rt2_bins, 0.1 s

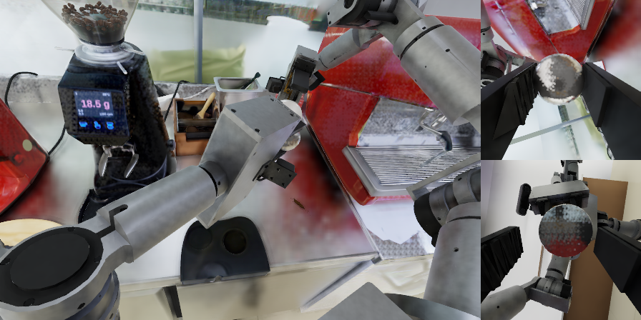R 466 -302 359, -73 68 11, -1 15 -99, 72. L 400 -240 362, 37 -90 -22, 7 27 -96, 42. Base. Head -30 48. Camera 210 -25 574, 57 -42 -71, -47 -87 14

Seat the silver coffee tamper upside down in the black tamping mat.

0 129 127 130 128 129 128 0 128 128 128 128 128 128 255 128 128 128 128 128
